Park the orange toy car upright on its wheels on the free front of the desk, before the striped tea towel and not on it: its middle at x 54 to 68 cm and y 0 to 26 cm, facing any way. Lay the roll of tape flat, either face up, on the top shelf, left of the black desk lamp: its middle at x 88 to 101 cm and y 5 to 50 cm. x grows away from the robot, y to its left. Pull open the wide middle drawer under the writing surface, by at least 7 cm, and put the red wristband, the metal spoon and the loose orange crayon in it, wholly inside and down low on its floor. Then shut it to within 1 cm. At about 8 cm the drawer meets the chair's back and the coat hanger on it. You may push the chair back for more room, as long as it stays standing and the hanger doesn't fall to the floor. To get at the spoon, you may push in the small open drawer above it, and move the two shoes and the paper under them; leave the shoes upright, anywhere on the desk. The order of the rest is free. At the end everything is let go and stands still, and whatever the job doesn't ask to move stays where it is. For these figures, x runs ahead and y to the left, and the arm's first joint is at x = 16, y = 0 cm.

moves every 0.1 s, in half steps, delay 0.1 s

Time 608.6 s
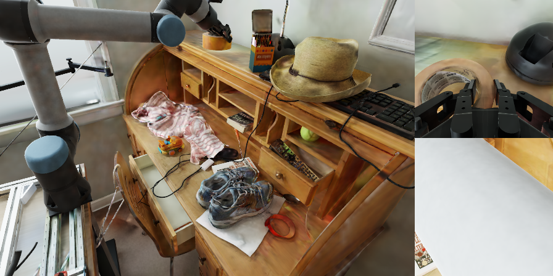C536 R518555500559562551567498426026

R496534707511502495490
R491530672511502495490
R491524621507502497490
R494516576
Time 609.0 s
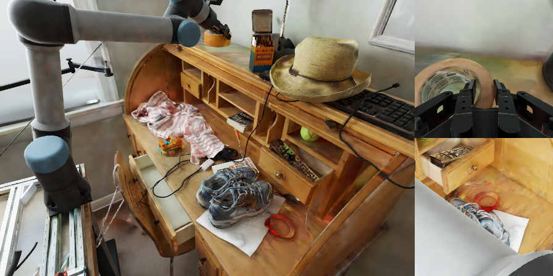C536 R519559525561559553566499425026

R496510539
R499508521
R500506509
R501504506
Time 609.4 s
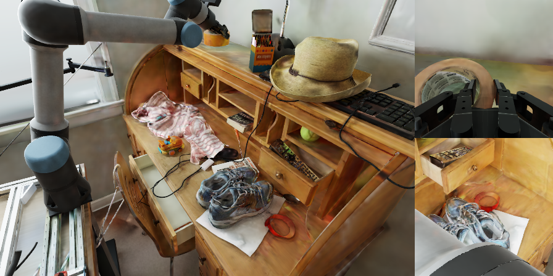C536 R518560532562558554566500425026

R502504504
hold
hold
hold
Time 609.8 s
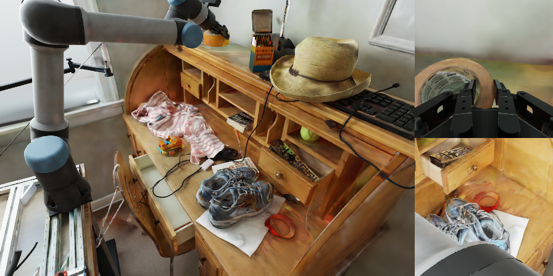C536 R518560533562558554566500424026

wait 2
R499502498
hold
R499506498
R499508498
R499510498
R499510498
R499510498
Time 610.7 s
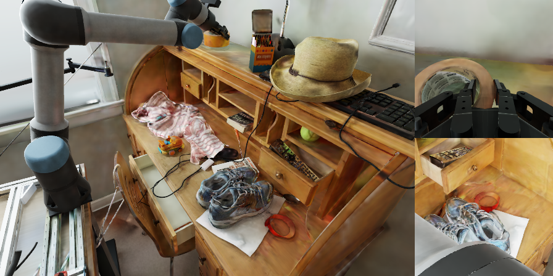C536 R518561533562557554566500424026

R499510498
R499512498
R499512498
R500514500
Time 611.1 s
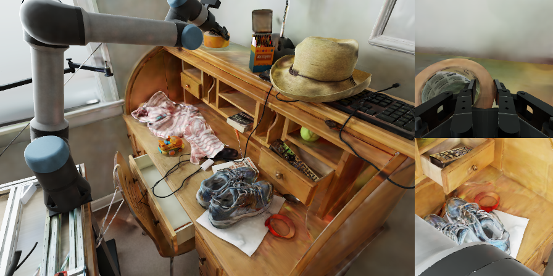C536 R518562533562557554566500424026

R500514500
R500514500
R500514500
R500514500
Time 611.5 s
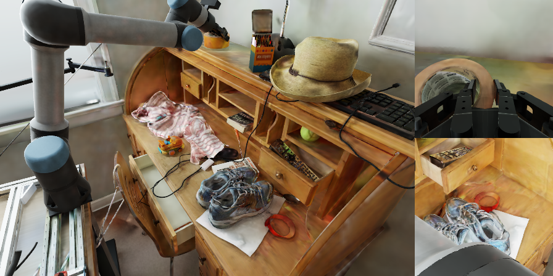C536 R518562533562557554566500424026

R500514500
R500514500
R499516498
R499516498
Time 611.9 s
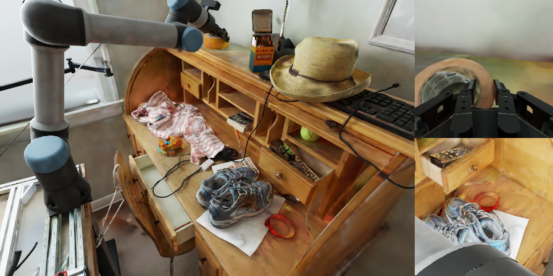C536 R518563533562557554566500424026

R499516498
R500516500
R500514500
R500516500
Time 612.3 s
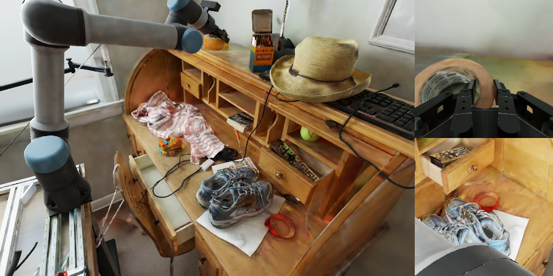C536 R518564533562557554566500424026

R500500500
R500500500500500500490
hold
hold
R500500500500500500529
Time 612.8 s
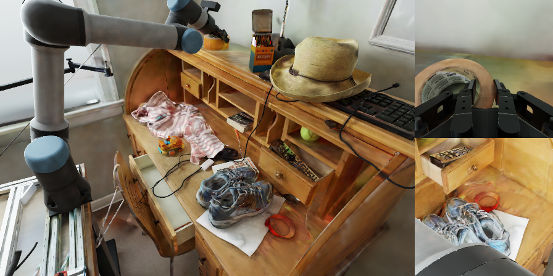C536 R518564533562557554566500424026

R500500500500500500529
R500500500500500500529
R500500500500500500529
R500500500500500500526
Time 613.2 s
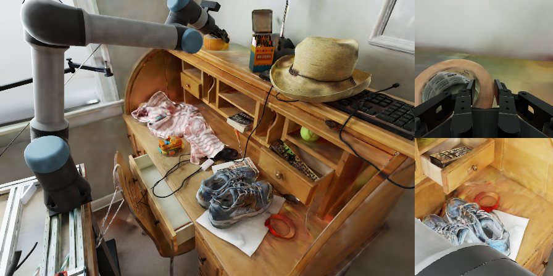C536 R518564533562557554566500424035

R500500500500500500513
hold
hold
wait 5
R484464490500500500480
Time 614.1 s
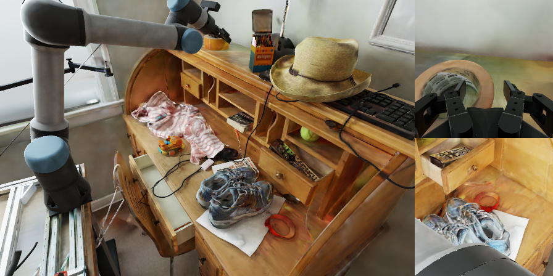C536 R518564533562557554566500424055

R468426480500500500480
R440404462500500500480
R416392444
R398392433500500500489
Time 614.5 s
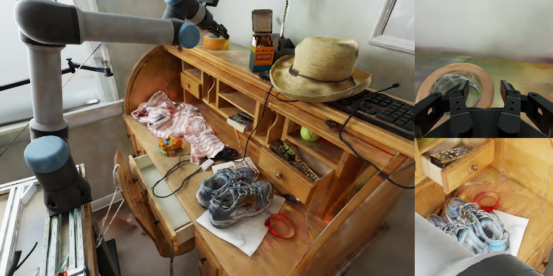C536 R515558531562557554566500424041

R385398424
R378402420
R375406417
R404430437
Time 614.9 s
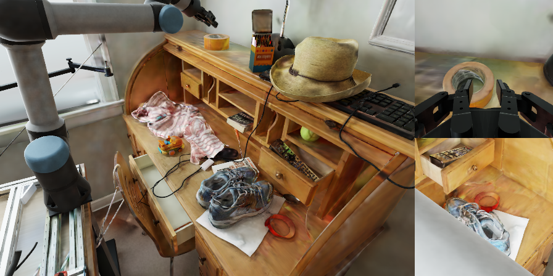C536 R502545522562557554565500424035

R433454456
R461474474
R480488485
R489496492
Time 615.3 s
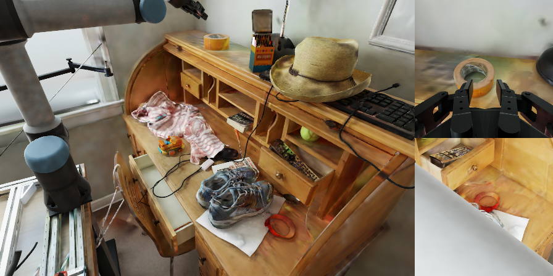C536 R493538516562557554565500424035

R494500496
hold
hold
hold
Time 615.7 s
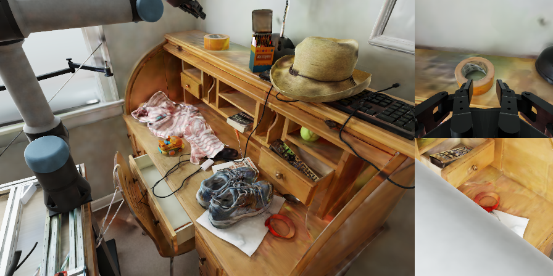C536 R491537515562557554566500424035

R503502501
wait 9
R506504490
R523516460496504500500
R546538414490506502500
R568562358483510506500
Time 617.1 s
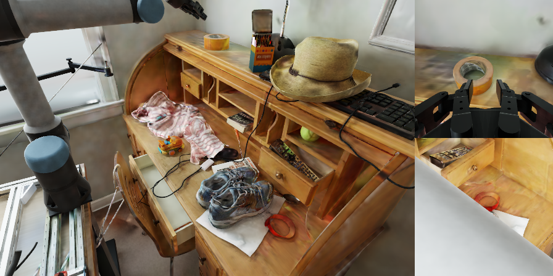C536 R493539514562557553565499424035

R584586299478514510500
R592608244474518515500
R570590288479514512500
R559602255478516515500
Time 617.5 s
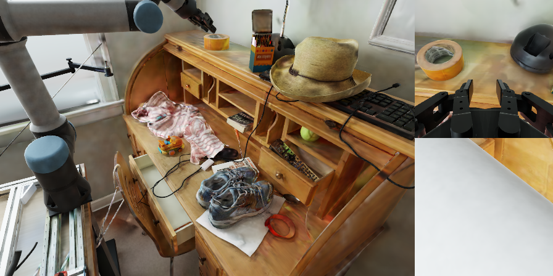C536 R503548493563564545561495421035

R544616227480518518500
R528594279484514514500
R514610248486516518500
R503580315491512513500
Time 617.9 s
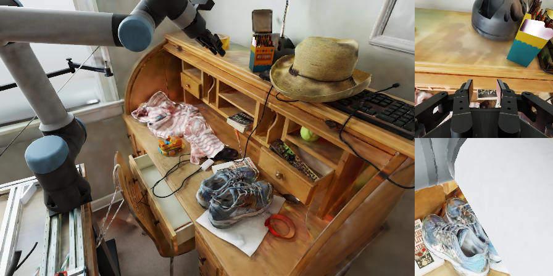C536 R510561463561571535556492418035

R488598282492514517500
R470612258493516519500
R469592302496514515500
R452602286499516516500
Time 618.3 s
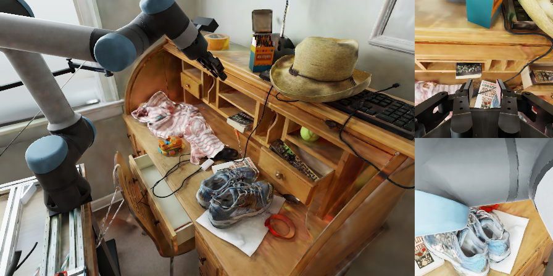C536 R510573437558577528552493415035

R436606289501518515500
R422612287502518514500
R413610298504518514500
R414600326505516511500
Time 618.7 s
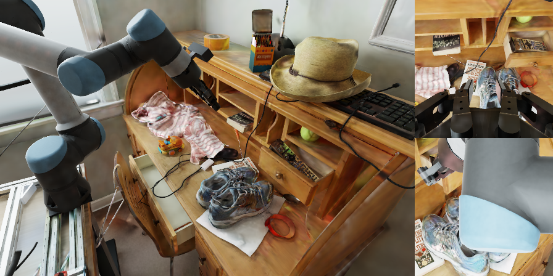C536 R503586410554580524546495411035

R424582361506514508500
R441560402504512505500
R458538440504508503500
R476522467
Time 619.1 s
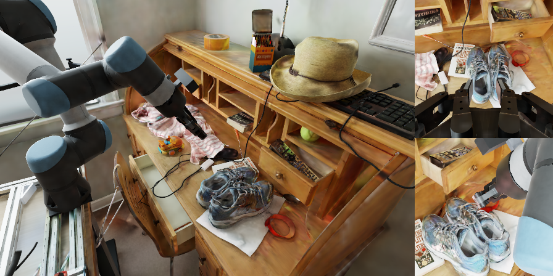C536 R494596392553582522541499409035

R486510484
R493504494
R496502500
R496500502
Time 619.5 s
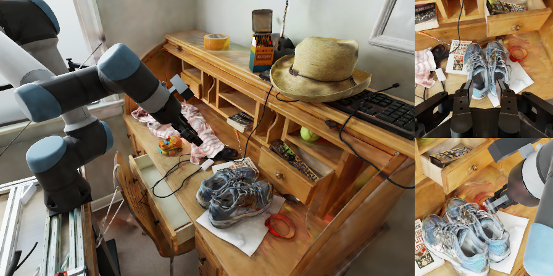C536 R492598389553582522539500408035

hold
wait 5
R507502497
R524504489501498497500
R552508475
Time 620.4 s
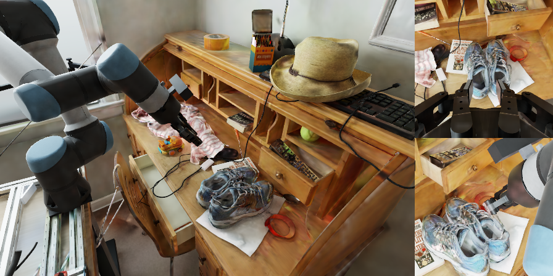C536 R492598389553582522539500408035

R587512459504496494500
R621522443503496492500
R655538429504494489500
R683560418506492489500
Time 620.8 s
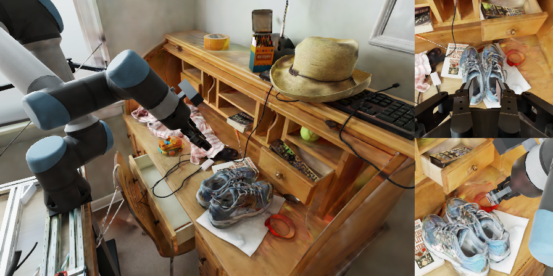C536 R501600385554581524540500408035

R704588413507492486500
R717616411507490486500
R669600431506492489500
R671624435506492489500
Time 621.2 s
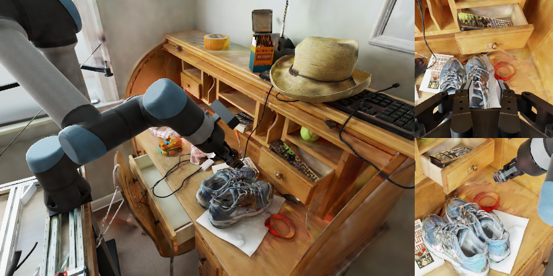C536 R523609375557577528543500410035

R669648440506492489500
R677680443505492487500
R640650459504494489500
R634670466506492489500
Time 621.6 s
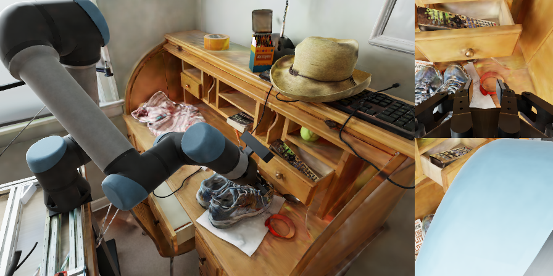C536 R544625367560574531546500411035

R622684473506492489500
R617700480506492489500
R605706488506492490500
R586696495505492491500
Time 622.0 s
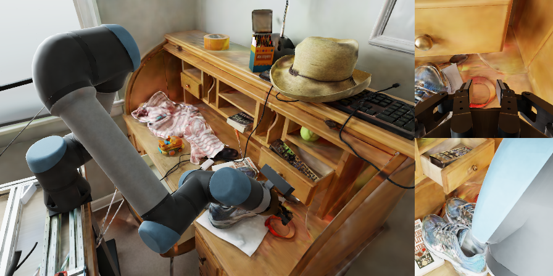C536 R559647363562570535549500413035

R566670500504494494500
R546628503504496494500
R529586504
R517550503
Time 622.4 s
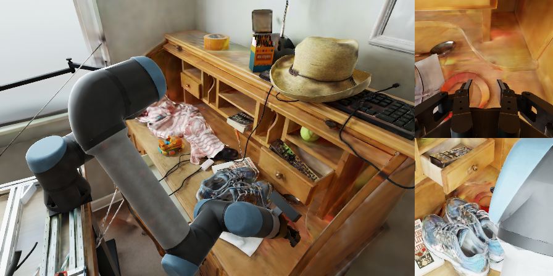C536 R567667363563568538551500414035

R510528502
R505514502
R505508502
R504506503
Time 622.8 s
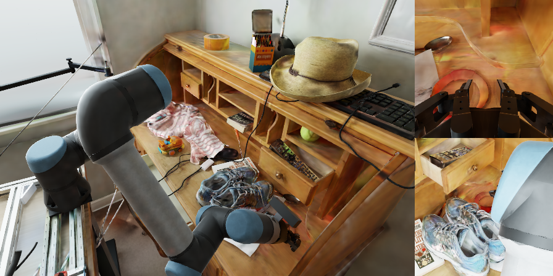C536 R569671363564567538551500414035

R503504501
hold
hold
hold
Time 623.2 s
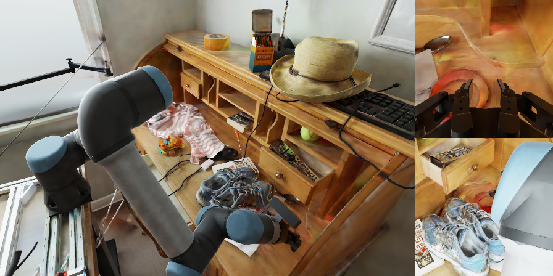C536 R569672363564567538551500414035

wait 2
R500500500
R501502502500498500500
R501504502500496500500
R501506502
R501508502500494500500
R501510502
R501510502
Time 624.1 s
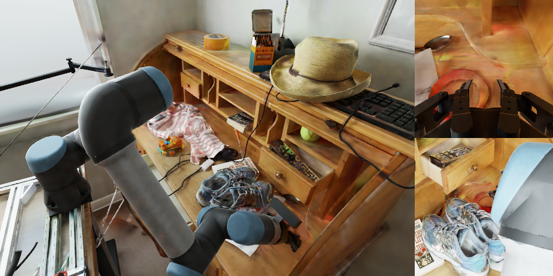C536 R569672364563567539553500415035

R501508502498496501500
R500508500
R500508500
R500508500
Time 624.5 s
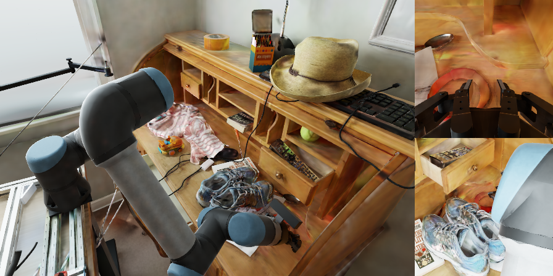C536 R569673364563567540554500416035

R500510500
R499510498
R499510498
R499510498
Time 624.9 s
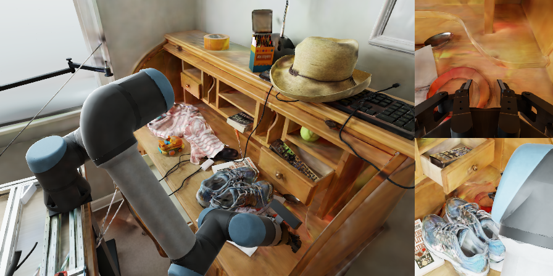C536 R569674364562567540555500416035

R499510498
R499510498
R499510498
R499510498
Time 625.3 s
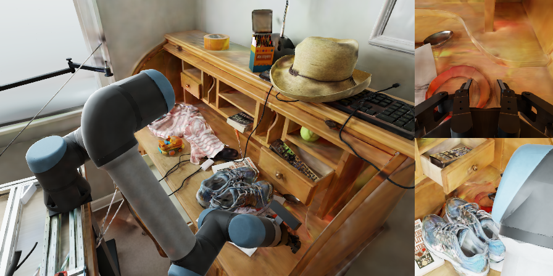C536 R569675364562567540555500416035

R501510497
R501510497
R500500500
hold
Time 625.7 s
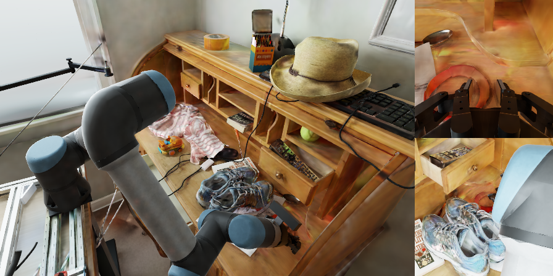C536 R569676364562567540555500416035

R498498501
R497498499
R496496500
R496496500
R496494500
R497492499
R497492499500500500465
R497492499500500500465
R497494499500500500465
R497494499
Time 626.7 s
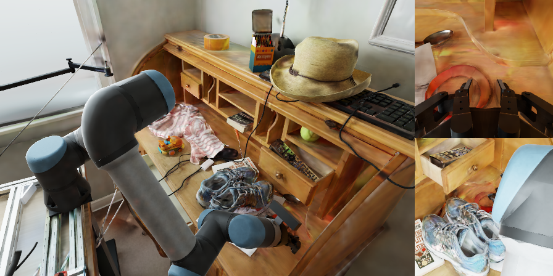C536 R569675364562567541555500416031

R499494498500500500474
R499494498500500500485
R499496498500500500485
R499498498499500498485
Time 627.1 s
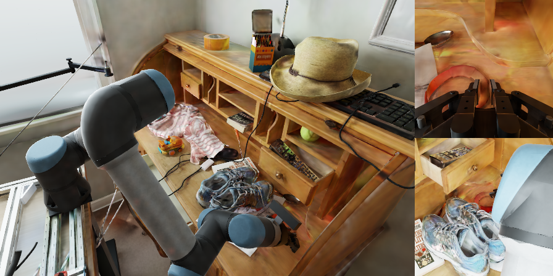C536 R569675364562567541555500416015

hold
hold
hold
hold
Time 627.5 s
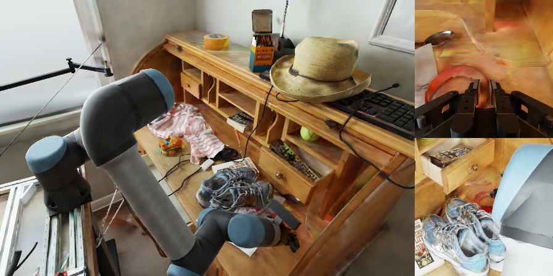C536 R569675364562567540555500416015

hold
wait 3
R475472479
R448440456501498502490
R423410435
